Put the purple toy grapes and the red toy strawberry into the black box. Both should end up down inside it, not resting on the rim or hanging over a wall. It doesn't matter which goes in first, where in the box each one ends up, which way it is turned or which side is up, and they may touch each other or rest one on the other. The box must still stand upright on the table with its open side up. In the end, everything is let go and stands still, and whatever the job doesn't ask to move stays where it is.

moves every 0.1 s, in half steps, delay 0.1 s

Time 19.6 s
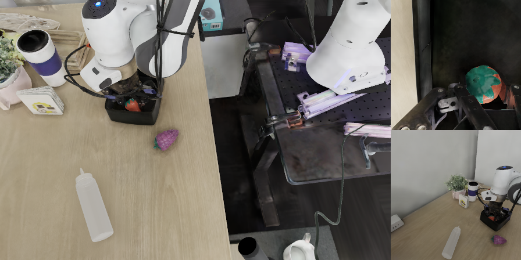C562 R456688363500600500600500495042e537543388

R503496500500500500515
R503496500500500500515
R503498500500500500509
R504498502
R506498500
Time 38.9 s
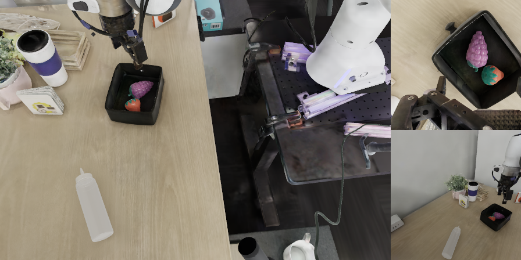C562 R457656379499600502567502426088e557525388

R506498497
R503498500
hold
hold
hold
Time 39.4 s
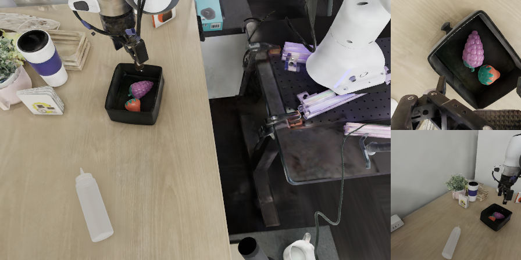C562 R458656378500600500567500426088e557525388

hold
hold
hold
hold
hold
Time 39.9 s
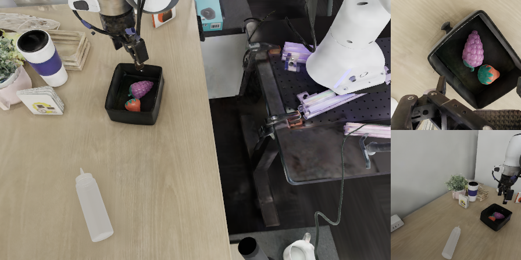C562 R458655378500600500568500426088e557524388

hold
hold
hold
hold
hold
